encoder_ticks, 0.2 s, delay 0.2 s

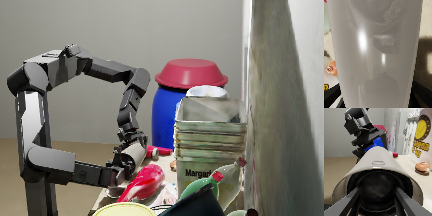R joints -34 42 62 -78 -26 51 -30, 359 -91 78, 1 100 -6, 100 -1 0, 50. L joints 60 -39 -104 113 24 4 -45, 359 63 58, 45 -42 -79, -87 -1 -49, 79. Camera 956 -1675 882, -25 91 -31, 96 27 0
1662,2524,2755,1157,1750,2631,1707,50,2732,1600,861,3334,2318,2095,1534,79

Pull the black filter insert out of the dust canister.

1673,2540,2752,1131,1724,2602,1745,92,2731,1595,860,3335,2315,2093,1536,38
